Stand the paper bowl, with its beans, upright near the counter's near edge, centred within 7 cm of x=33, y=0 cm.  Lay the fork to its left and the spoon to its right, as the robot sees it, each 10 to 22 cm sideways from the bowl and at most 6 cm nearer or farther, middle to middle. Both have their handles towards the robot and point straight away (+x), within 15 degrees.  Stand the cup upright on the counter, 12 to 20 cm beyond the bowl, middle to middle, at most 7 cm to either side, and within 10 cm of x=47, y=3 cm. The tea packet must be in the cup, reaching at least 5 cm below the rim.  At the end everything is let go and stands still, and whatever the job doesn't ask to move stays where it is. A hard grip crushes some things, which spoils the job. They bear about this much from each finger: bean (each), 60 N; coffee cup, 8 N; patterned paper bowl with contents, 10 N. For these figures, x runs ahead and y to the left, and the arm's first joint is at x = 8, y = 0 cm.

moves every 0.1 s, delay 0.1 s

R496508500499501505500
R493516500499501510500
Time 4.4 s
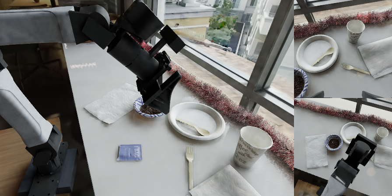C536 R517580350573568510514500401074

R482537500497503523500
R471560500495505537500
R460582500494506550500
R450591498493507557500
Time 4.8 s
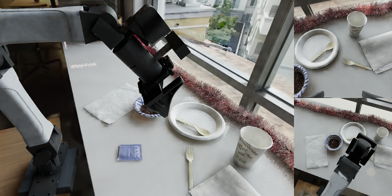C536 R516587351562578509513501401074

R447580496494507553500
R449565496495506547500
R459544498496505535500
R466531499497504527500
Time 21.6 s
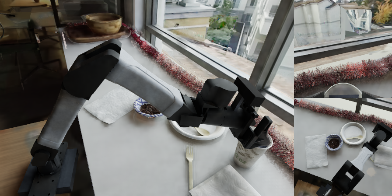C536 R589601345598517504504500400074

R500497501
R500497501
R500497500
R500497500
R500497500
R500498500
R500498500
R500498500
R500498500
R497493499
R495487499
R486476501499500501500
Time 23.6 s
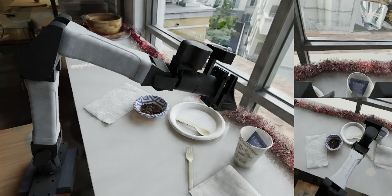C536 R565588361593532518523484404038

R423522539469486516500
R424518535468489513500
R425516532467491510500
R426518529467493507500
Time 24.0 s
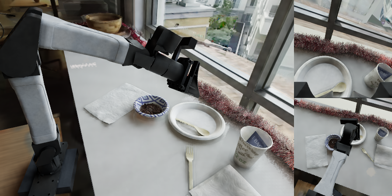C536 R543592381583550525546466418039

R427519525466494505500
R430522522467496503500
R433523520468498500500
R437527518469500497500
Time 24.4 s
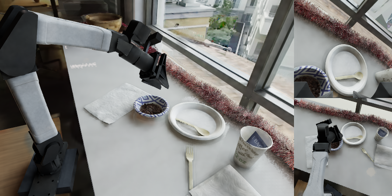C536 R520597398576561521559448438039

R439533518470501495500
R443543518471503494500
R445546518473503492500
R453538516478504490500
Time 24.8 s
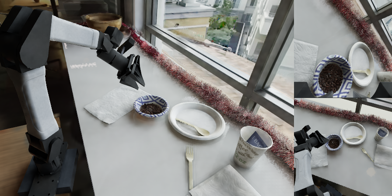C536 R498608411577563510562432461039

R462527516484504489500
R477510513492505489500
R487501510497505490500
R495495504499505492500
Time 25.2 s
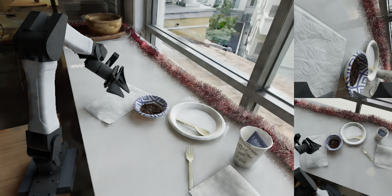C536 R484620417580560499558422476039

R500495501500504493500
R501495500500502495500
R501496501500501496500
R500497502500501496500
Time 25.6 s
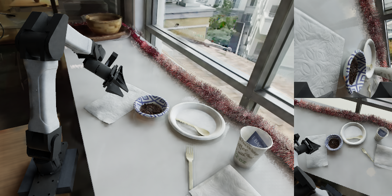C536 R484619417582558497555421475039

R500497502500501497500
R500498502
R500499502
hold
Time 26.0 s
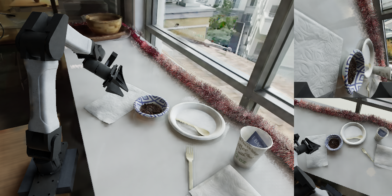C536 R484618417583556496553419474039

hold
hold
hold
hold
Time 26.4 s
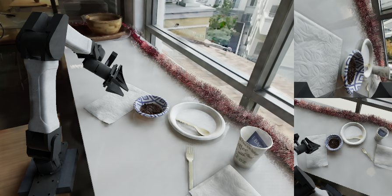C536 R484618417583555496552419474039

hold
R504503499
R509506499
R521513497
R532520495500500499500
R537525491
R536527490
R529522493
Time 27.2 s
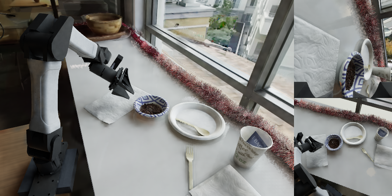C536 R492622415584554494551418474039

R523518497502498501500
R518515498502498502486
R514514497502498502486
R509513497501498502494
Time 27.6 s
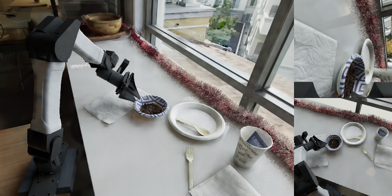C536 R498625414585553494550418473024

R506512496500498502507
R504510497
R504510496
R503510495
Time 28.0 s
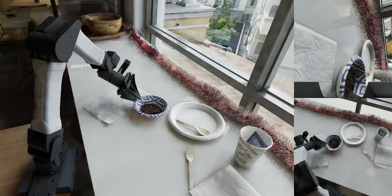C536 R499625414585553495550417473024

R503510495
R503509495
R502505498
R501502500
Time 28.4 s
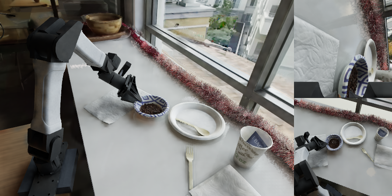C536 R500628413584554495552418474024

hold
hold
hold
hold
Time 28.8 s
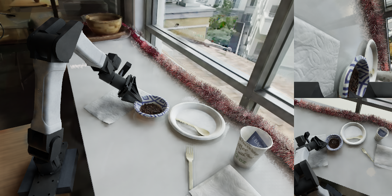C536 R500628413584555496552419474024

R500500499500500500484
R500500499500500500484
R500499499500500500493
hold
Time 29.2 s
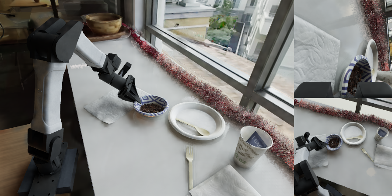C536 R500628413584555496552419474008

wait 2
R500493500
R500486500
R499471496
R498456492
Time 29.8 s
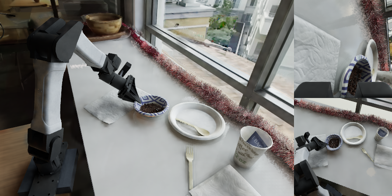C536 R500628413583555496552419475008

R494449479
R492445470
R492457468
R491474466
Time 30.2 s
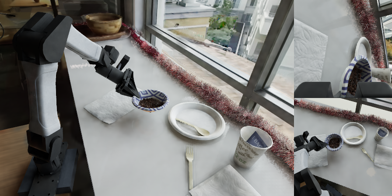C536 R498617408584555498552419472008

R494489476495500501500
R496494485495500501500
R498493492497500500500
R499491494
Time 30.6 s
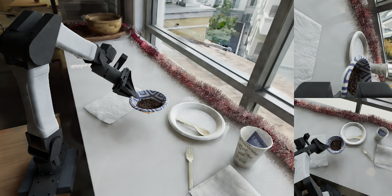C536 R497614402583555497552419473008

R499491494
R499491495
R499491495
R499492497
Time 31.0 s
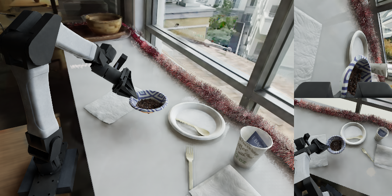C536 R496614402583555496553419474008

R500494498
R500497499
hold
hold
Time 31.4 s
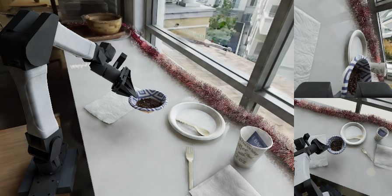C536 R496613401583555496553419474008

R501498501
R501498501
R501498501
hold
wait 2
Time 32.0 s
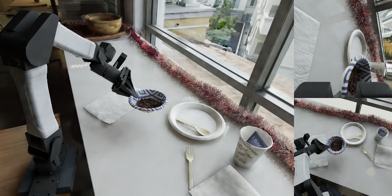C536 R496612401583555496552419475008

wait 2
R499501494501504500500
R498503486501507500500
R494507464501517500500
R490510445501526501500
R487513428500533501500
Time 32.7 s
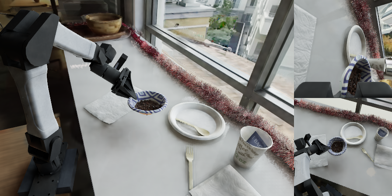C536 R496613397583555490550419470008

R483516419500536501500
R481520421499535501500
R480522427499532501500
R483525444500526500500
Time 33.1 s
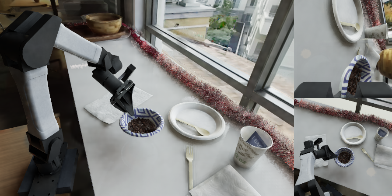C536 R493617375574555463538419456008

R486527457500520499500
R490528475501513499500
R493528486500508499500
R496525493500504500500
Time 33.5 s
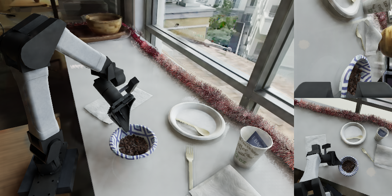C536 R490622363566555450529419449008

R497522497
R499517498
R499514499
R499514498501502500532
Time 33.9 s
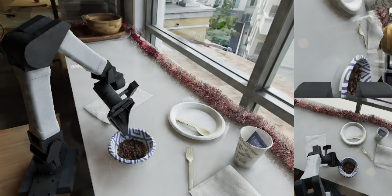C536 R489625362566555449528419449008

R498513497500502500532
R498513497500502500521
R498511498
R499507500
